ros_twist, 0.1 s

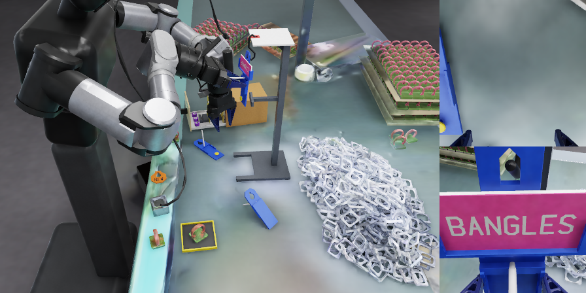R 469 19 366, 87 28 -41, 30 -95 0, 44. L 420 187 73, 5 -7 -100, 74 67 -1, 62. Camera 384 -1032 962, 1 78 -63, 100 -2 -1

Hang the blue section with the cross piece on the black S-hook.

right_twist: {linear: {x: 0.016, y: 0.000, z: -0.022}, angular: {x: 0.00, y: 0.00, z: 0.00}}
right_gripper: {position: 0.031}
left_twist: {linear: {x: 0.000, y: 0.000, z: 0.000}, angular: {x: 0.00, y: 0.00, z: 0.00}}
left_gripper: {position: 0.061}
